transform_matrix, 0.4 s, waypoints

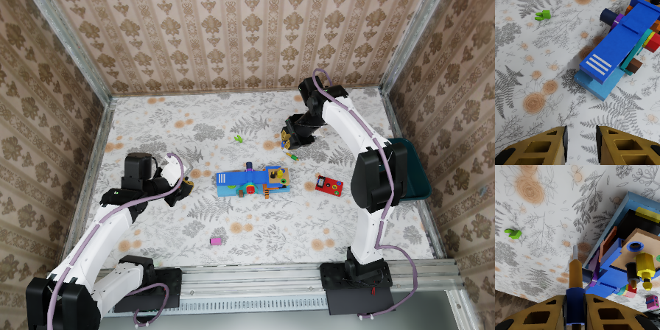R 383 -127 156, 5 46 -89, -93 -30 -21, 13. L 260 179 149, 49 -56 -67, -74 -67 1, 21. Camera -138 -9 939, 49 1 -87, -3 -100 -2
right matrix: 0.368 -0.928 0.053 0.383 -0.835 -0.305 0.458 -0.127 -0.409 -0.213 -0.887 0.156; gripper: 0.013
left matrix: 0.450 -0.744 0.494 0.260 -0.494 -0.669 -0.556 0.179 0.744 0.007 -0.668 0.149; gripper: 0.021

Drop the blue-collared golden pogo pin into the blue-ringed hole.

right matrix: 0.062 -0.998 -0.007 0.347 -0.854 -0.057 0.518 -0.137 -0.517 -0.026 -0.856 0.173; gripper: 0.000
left matrix: 0.442 -0.747 0.497 0.261 -0.497 -0.665 -0.557 0.180 0.746 -0.001 -0.665 0.150; gripper: 0.020
